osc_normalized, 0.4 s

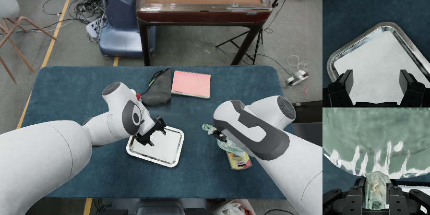R 445 -276 131, 9 31 -95, -97 26 0, 22. L 417 -28 106, -30 -43 -85, -64 75 -16, 60. Camera 244 -38 860, 39 -1 -92, -2 -100 0

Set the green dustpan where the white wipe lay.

[-0.059, 0.289, -0.002, 0.000, 0.000, 0.000, 1.00, 0.024, 0.070, 0.045, -0.062, 0.120, 0.219, -0.41]
